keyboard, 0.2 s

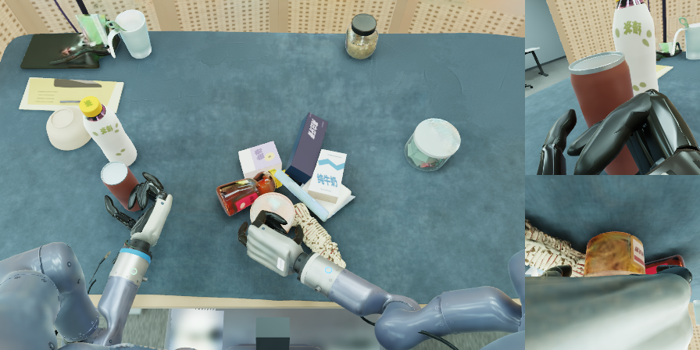R 2 821 290, 7 77 63, -99 0 11, 100, tips -17 69 140, -21 155 141, -35 75 101, -46 77 80, -64 76 77. L -303 790 366, -72 12 69, 70 20 69, 82, tips 5 75 139, 15 147 146, 28 73 101, 37 82 77, 52 86 66. Camera 872, -2 90 44, 100 2 0

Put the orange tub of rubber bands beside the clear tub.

R> f4 w4 L> z6
